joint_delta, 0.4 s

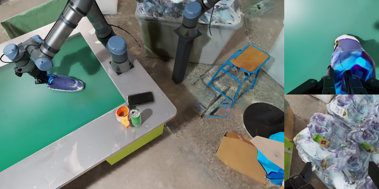R joints -72 -53 -112 -76 83 15, 372 -362 420, 49 2 -87, 1 -100 -1, 88. L joints 5 -103 -110 -64 93 33, 78 802 95, -4 -12 -99, 87 -50 2, 17. Camera -845 591 1106, 43 -22 -87, -52 -85 -4

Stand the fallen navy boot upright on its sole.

L500497495507500500483
